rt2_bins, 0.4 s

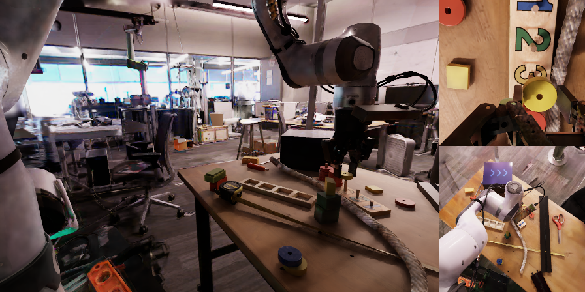R 665 -100 65, 0 1 -100, -88 48 1, 35. Camera 69 -308 265, 62 75 -22, 77 -64 -3

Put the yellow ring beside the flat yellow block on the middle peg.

0 128 128 126 128 128 128 177
